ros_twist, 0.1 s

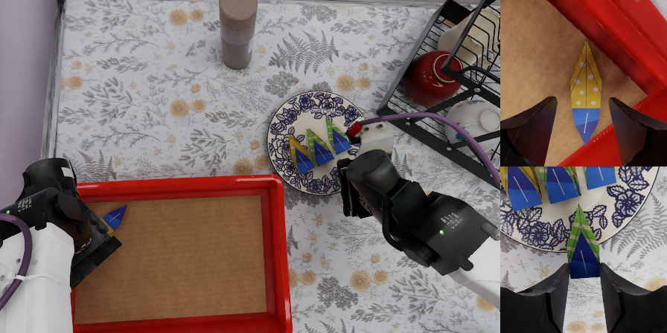R 345 -14 74, 44 7 -89, 26 -96 5, 34. L 246 467 42, -30 28 -91, 69 72 0, 58. Camera 294 213 723, 13 -5 -99, 2 -100 5

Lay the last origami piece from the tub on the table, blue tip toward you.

right_twist: {linear: {x: 0.238, y: 0.017, z: -0.037}, angular: {x: 0.13, y: -0.15, z: 0.19}}
right_gripper: {position: 0.018}
left_twist: {linear: {x: -0.020, y: -0.010, z: -0.029}, angular: {x: -0.03, y: 0.05, z: 0.00}}
left_gripper: {position: 0.059}
